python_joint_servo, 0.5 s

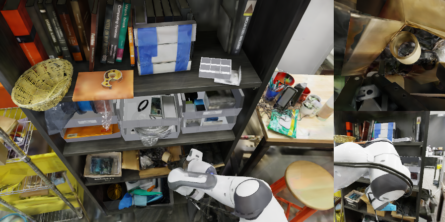R joints -68 60 48 -140 -25 195 -54, 548 26 -75, 49 50 -71, -63 77 10, 76. Camera -16 3 1053, 63 8 -77, 13 -99 1
arm.servo_j([-1.180, 1.055, 0.829, -2.437, -0.434, 3.410, -0.943])
arm.gripper.move(0.076)

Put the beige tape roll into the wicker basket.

arm.servo_j([-1.188, 1.237, 0.817, -2.299, -0.546, 3.349, -1.035])
